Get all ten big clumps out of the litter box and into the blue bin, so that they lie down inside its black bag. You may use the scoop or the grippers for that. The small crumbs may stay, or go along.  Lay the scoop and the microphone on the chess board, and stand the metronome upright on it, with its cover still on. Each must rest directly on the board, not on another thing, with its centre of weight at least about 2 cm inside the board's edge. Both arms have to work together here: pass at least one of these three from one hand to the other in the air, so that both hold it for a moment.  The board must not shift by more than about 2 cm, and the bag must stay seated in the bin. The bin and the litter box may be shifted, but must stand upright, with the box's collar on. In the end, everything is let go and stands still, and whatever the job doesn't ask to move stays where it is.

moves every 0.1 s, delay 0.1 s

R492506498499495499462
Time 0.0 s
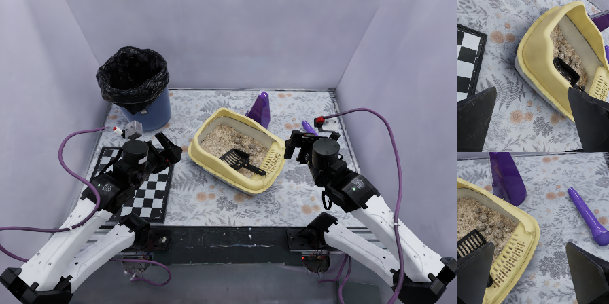C557 R564656363496527596600508502085 L457666357517545588584447511085

R485511497497490498462
R475520495495483496471
R467526493494477495500
R461528492494474495500
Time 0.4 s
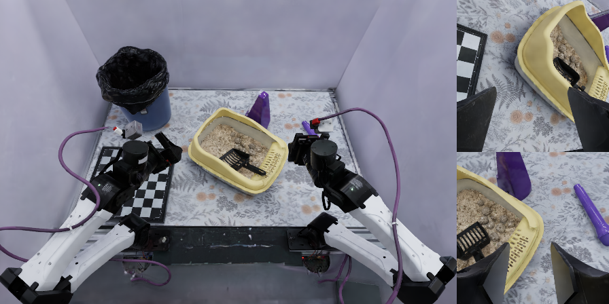C557 R560661362487532594599506512047 L457666357517545588584447511085

R457528491494472495500
R453523491495470496500
R452521490496470496500
R454520491496470496500
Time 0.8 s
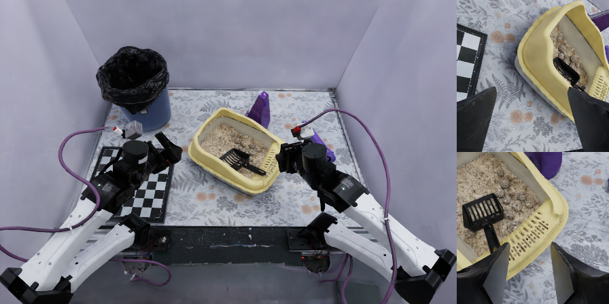C557 R551670359469541586594502533047 L457666357517545588584447511085

R458518492497473497500
R466513494498478498500
R472511496500481499500
R477509498501483500500
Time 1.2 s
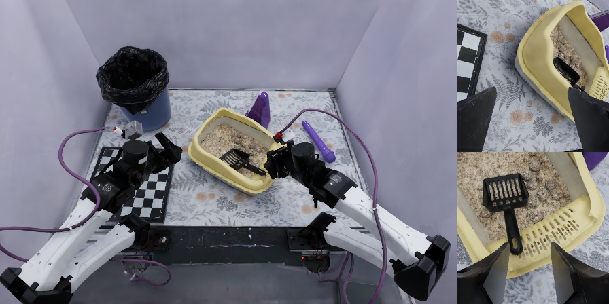C557 R540679357452550572584501555047 L457666357517545588584447511085

R481508499501485501500
R484506501501487501500
R488502502502490501500
R490501503503492501500
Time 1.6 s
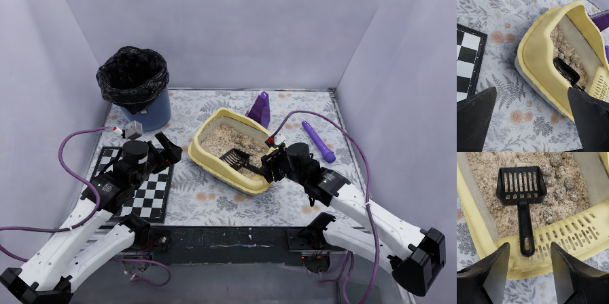C557 R536683356445552565577501564047 L457666357517545588584447511085

R492501503503492501500
R493503503502493501500
R493503504502493501500
R493502503502494501500
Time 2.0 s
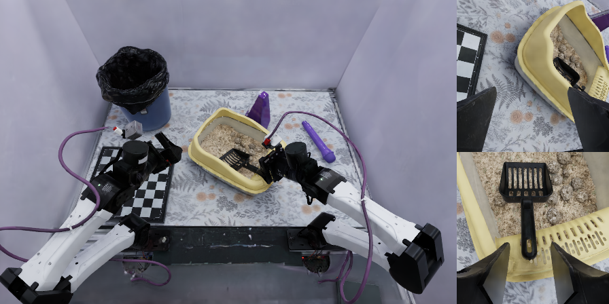C557 R535686356442554561573501569047 L457666357517545588584447511085

R493500503502495502500
R495497503503497502500
R496495504503498502500
R497495504503499502500
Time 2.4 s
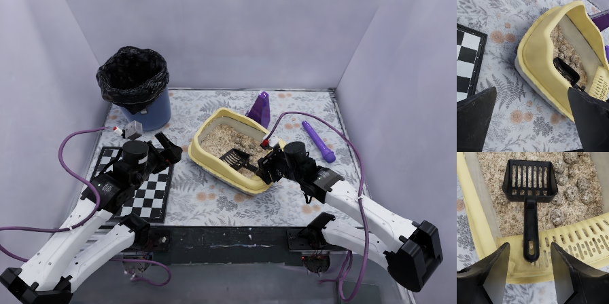C557 R534687356440554558570501571047 L457666357517545588584447511085

R497495503503499502500
R498496503503499502500
R499497502
R499498501
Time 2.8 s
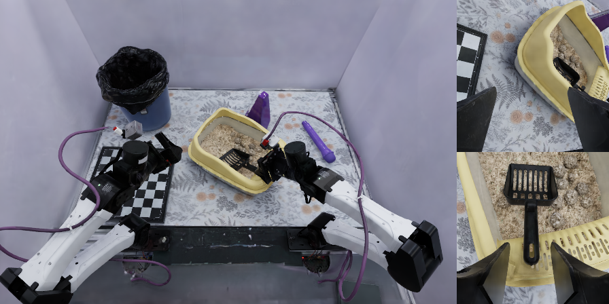C557 R533686356439552559569501572047 L457666357517545588584447511085

R500498501
hold
hold
hold
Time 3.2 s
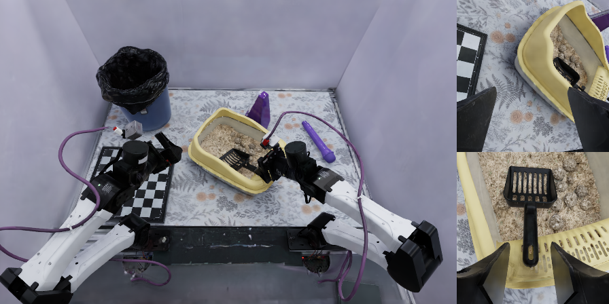C557 R533686357438552559569500572047 L457666357517545588584447511085

hold
R498504502501500501495
R495508505502500502495
R494515506
R493519506
R494521504500499500500
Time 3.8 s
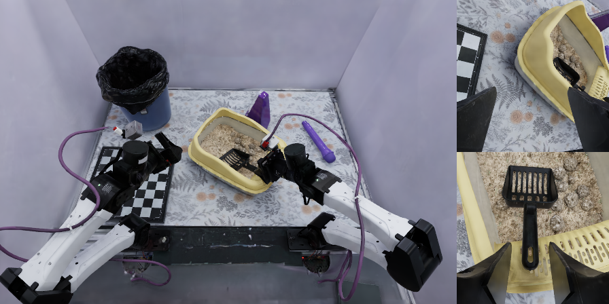C557 R533690357438551560569500572043 L457666357517545588584447511085

R496521502499499499500
R497512502
R497505501
R498504499
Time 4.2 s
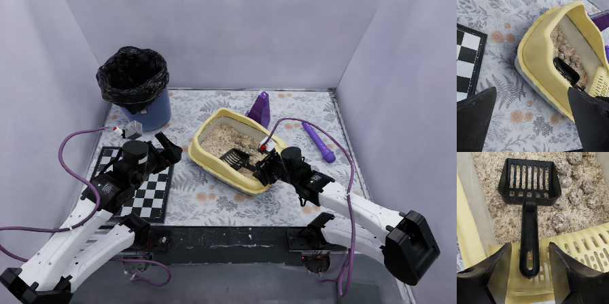C557 R532695358438551559569500572043 L457666357517545588584447511085

R499503499
R499503499
R499503499499500500460
R499503499499500500460
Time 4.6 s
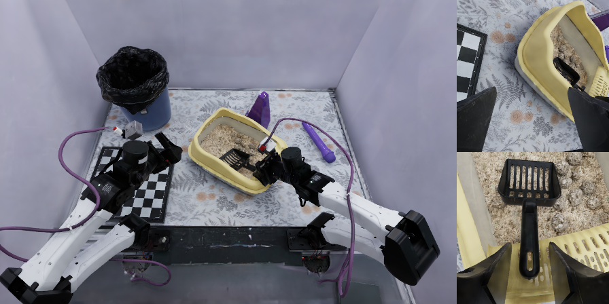C557 R532695358438551559569500572030 L457666357517545588584447511085

R500503499499500500470
R500502499499500500479
R500502499499500500479
R500502499499500500479
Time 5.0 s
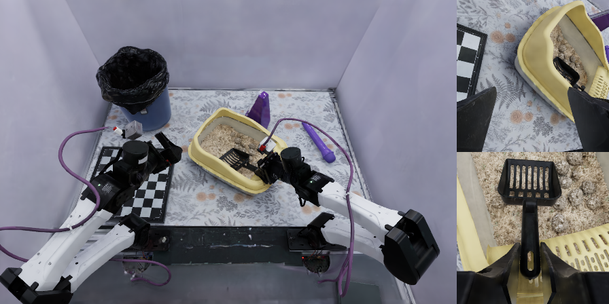C557 R532695358438551559569500572022 L457666357517545588584447511085

R499490499498501499490
R499479499497501498490
R496468500494504494490
R492459500490506492490
R489456501488509489490
R492461500485512487490
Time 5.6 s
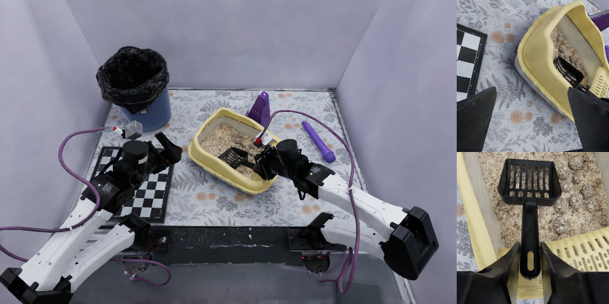C557 R528685359441558556569501572022 L457666357517545588584447511085

R496470497483517485490
R499475495482520485490
R500480493483524487490
R501483492484527490490
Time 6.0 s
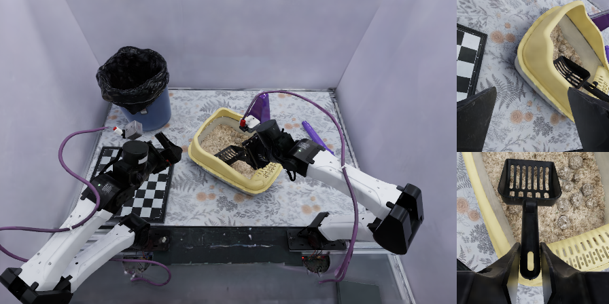C557 R522677359453571552576502565022 L457666357517545588584447511085

R502486492487529492490
R502486492488531493490
R501485493490532494490
R500484494491532494490
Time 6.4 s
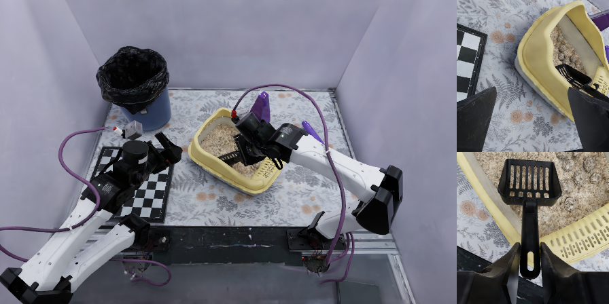C557 R518673357473583549590504543022 L457666357517545588584447511085

R500484494491532494490
R501485493491532494490
R503487495492532494490
R504490495493532495490
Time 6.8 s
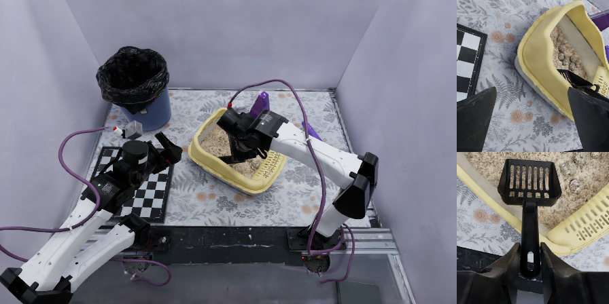C557 R513671356486588546598505521022 L457666357517545588584447511085

R506494499495532495490
R506497501497532496490
R506501505499531497490
R506504507500531498490
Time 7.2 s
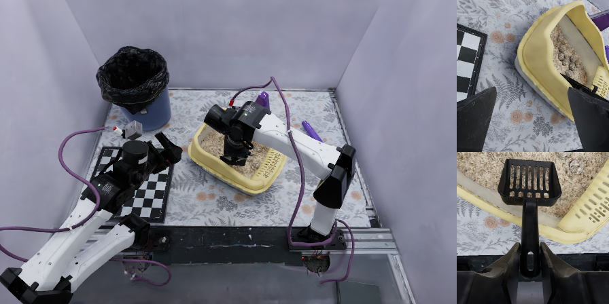C557 R510672357501591540599503489022 L457666357517545588584447511085

R507506507500527499490
R508506506500523499490
R510504506501519499490
R511502505501515498490
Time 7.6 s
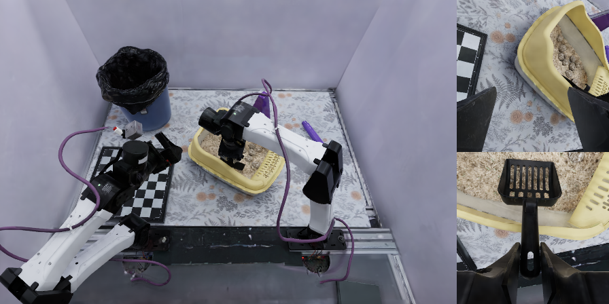C557 R508676358507592537595505469022 L457666357517545588584447511085

R512502504500512498490
R514504503500509497490
R514506502499508497490
R514509500498507496490
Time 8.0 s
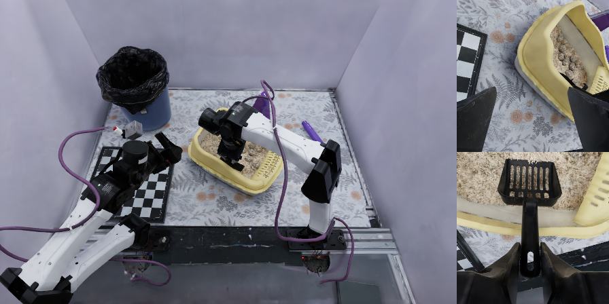C557 R508677359509593537592506462022 L457666357517545588584447511085

R512505501499506497490
R512503501499505497490
R513502500499504497490
R513501500499504497490
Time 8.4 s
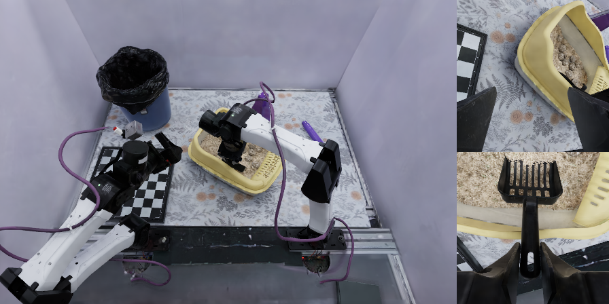C557 R508679359510593536591506460022 L457666357517545588584447511085

R513500500499503497490
R513499500499503497490
R511498500499503497490
R508497499500502498490
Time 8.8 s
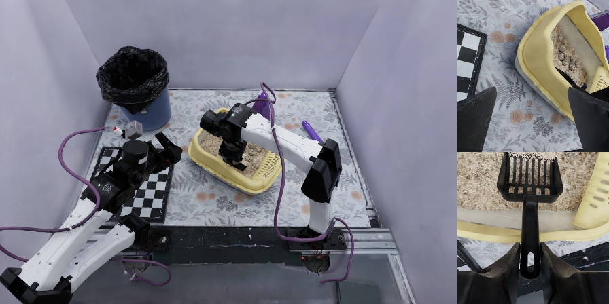C557 R509680359511593535591505458022 L457666357517545588584447511085

R506497497
R504497498
R503497499
R503497499
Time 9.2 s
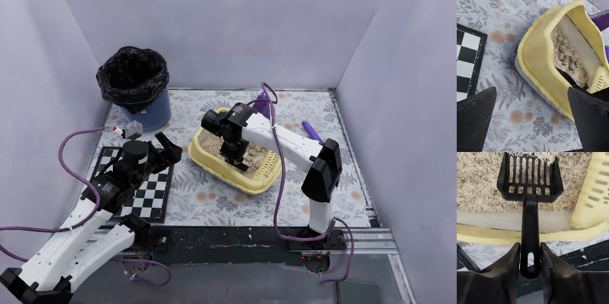C557 R511680359513593534590503456022 L457666357517545588584447511085

R502496499
R501496500
R500496501
R500497502
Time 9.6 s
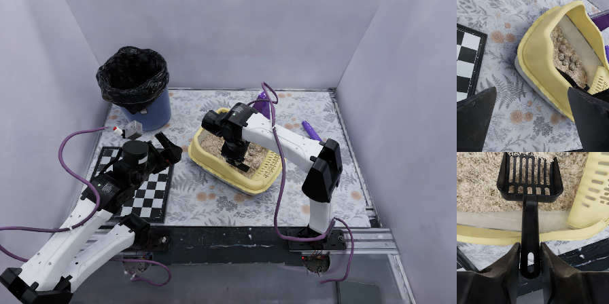C557 R511680359514593534590503456022 L457666357517545588584447511085

R499497502
R499498501
R499499501
hold
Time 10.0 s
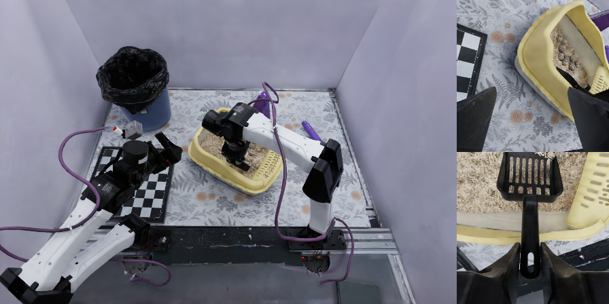C557 R512679359514593535590503456022 L457666357517545588584447511085

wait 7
R502501509499502499490
R504502518498505498490
R510504526501508496490
R515509532504510493490
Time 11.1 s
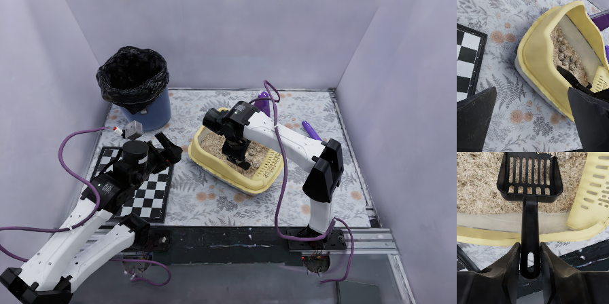C557 R512678361513593535589504455022 L457666357517545588584447511085

R520517529505507490490
R521520528506504489490
R520521526508503489490
R520522525510502488490
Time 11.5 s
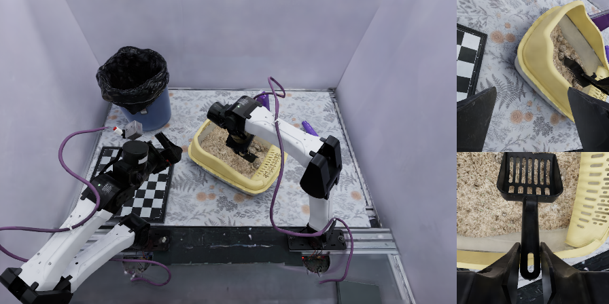C557 R518681369522589539585502448022 L457666357517545588584447511085

R512519518511501489490
R507514513512501489490
R502508508509500492490
R500505504506500495490
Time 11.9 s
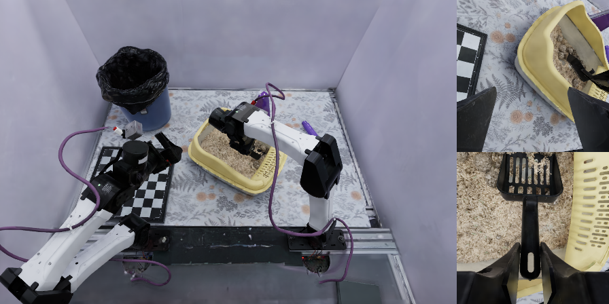C557 R521685373530583546585499447022 L457666357517545588584447511085

R500503503504500496490
R502503503504501496490
R501500500508502494490
R500498496513502490490
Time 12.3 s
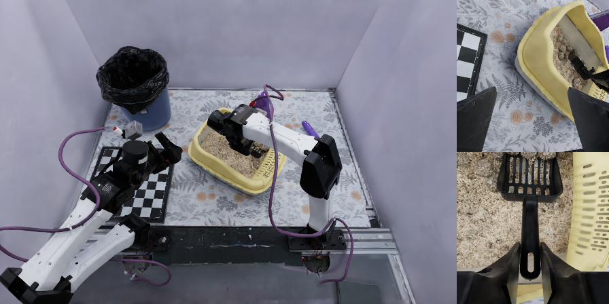C557 R521685374532581549584499446022 L457666357517545588584447511085

R498490487517499488490
R498482480519496486490
R498478473519492487490
R499474471519488489490
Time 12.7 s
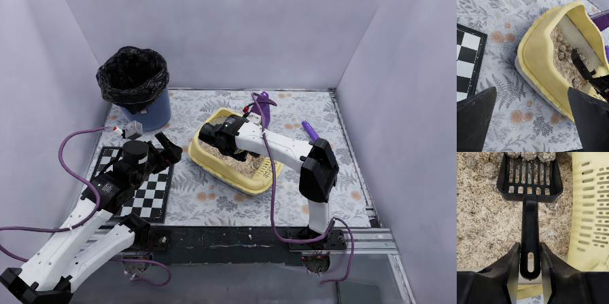C557 R518684368535570562587499451022 L457666357517545588584447511085

R498478469518484491490
R497483469516480493490
R498490475512477494490
R499494480509475495490
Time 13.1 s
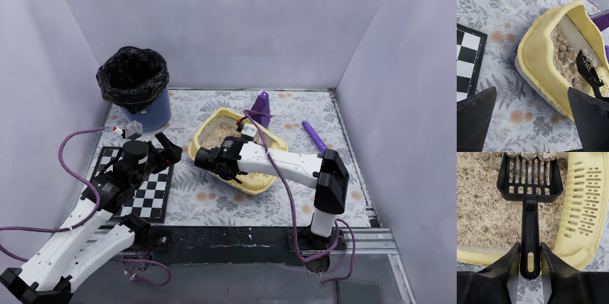C557 R517679356525560576595500468022 L457666357517545588584447511085

R502496488505474496490
R504497493503473497490
R504499495502473498490
R503501494500472498490
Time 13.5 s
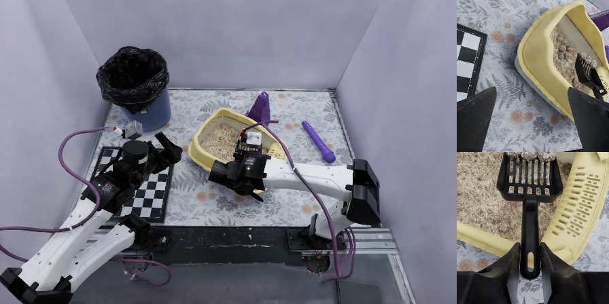C557 R522679351510557581599499488022 L457666357517545588584447511085

R502505493498472498490
R500507492498473498490
R497507495498479498490
R495507495498482498490
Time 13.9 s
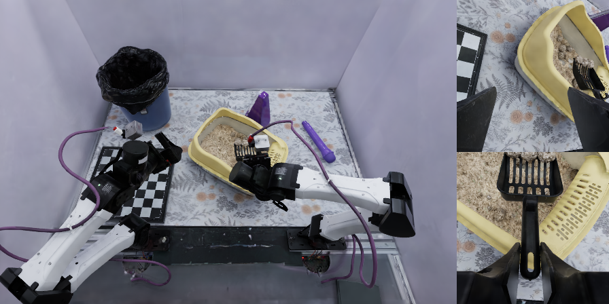C557 R527679348489558581599498514022 L457666357517545588584447511085

R493507496498485499490
R495509495498486499490
R496507496498489499490
R495505497499491500490
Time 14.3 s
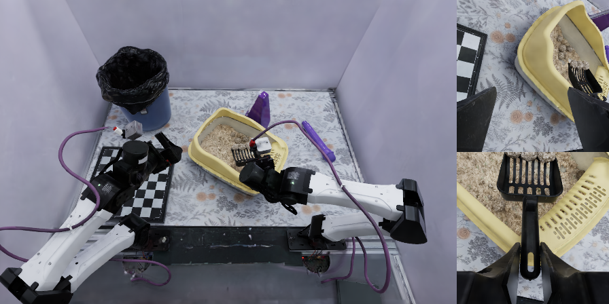C557 R529681347482559579597497525022 L457666357517545588584447511085

R496505498499493501490
R498507498498494501490
R497505499498495501490
R494503500499496502490
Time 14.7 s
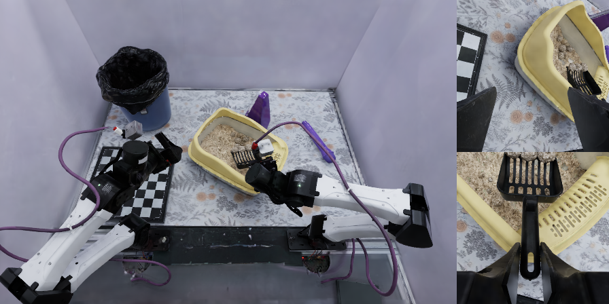C557 R531682346478559578596497529022 L457666357517545588584447511085

R491503501499497501490
R491503501499497501490
R491503501499497501490
R491503501499497501490
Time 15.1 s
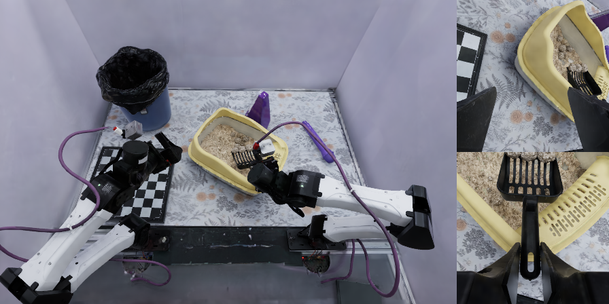C557 R531682346477559577595497530022 L457666357517545588584447511085

R492503501
R494503501
R496503500
R499502500
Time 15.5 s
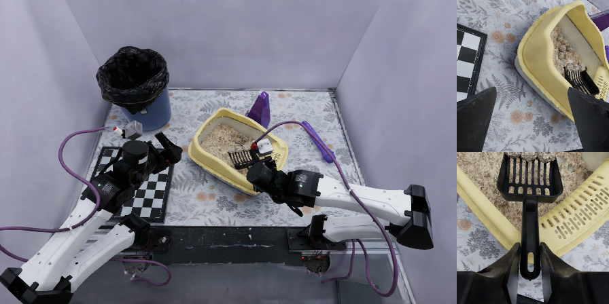C557 R529682346475559576595498533022 L457666357517545588584447511085

hold
hold
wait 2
R499492503508502503490
R497486507516503506490
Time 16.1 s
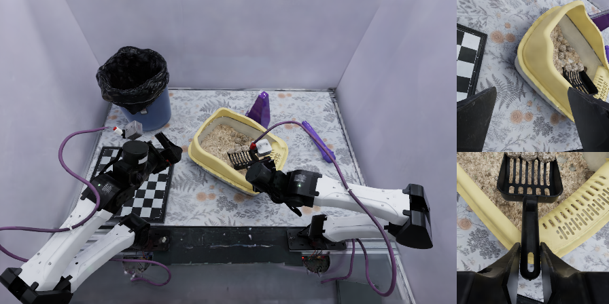C557 R528683346474559576594498533022 L457666357517545588584447511085

R497481507523503509490
R497475506529503511490
R497474505529503512490
R499475504528504512490
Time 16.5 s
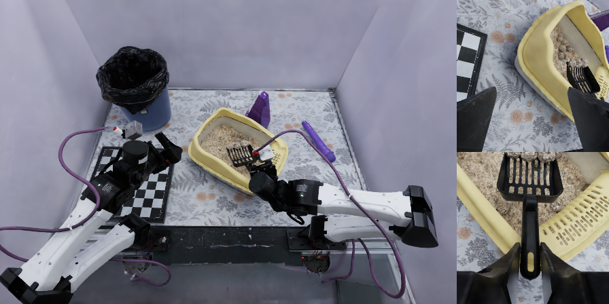C557 R528682346471545584594497534022 L457666357517545588584447511085

R500482503522503509490
R501489501517502506490
R502496499505501502490
R503502497496501498490
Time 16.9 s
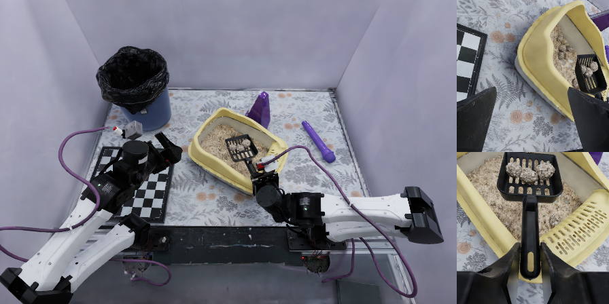C557 R528682346468526591594496534022 L457666357517545588584447511085

R502504497487501496490
R501504496480500494490
R499502496476500494490
R500504494474500493490
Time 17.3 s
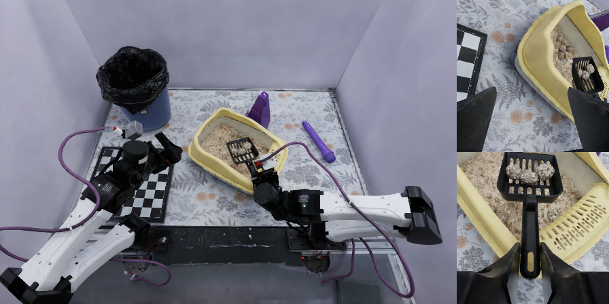C557 R529683346471537588594495533022 L457666357517545588584447511085

R499505493473499493490
R498506493473498493490
R497507499474498494490
R495509505475498495490
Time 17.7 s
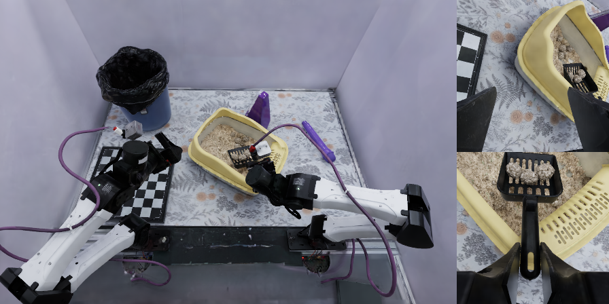C557 R529684347476560576594496533022 L457666357517545588584447511085

R494512511477499495490
R493513515478499495490
R493510514481498495490
R493505513483498496490
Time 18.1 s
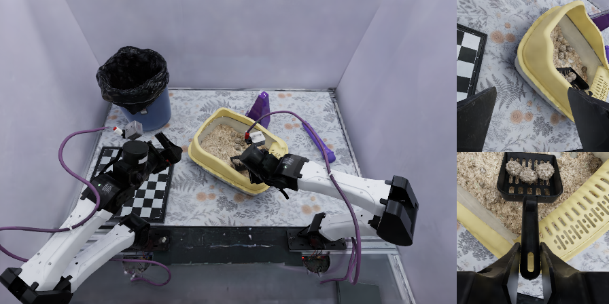C557 R528689353482575564595497530022 L457666357517545588584447511085

R496501505488499497490
R499501500492501498490
R498502499493506498490
R494502501492512497490
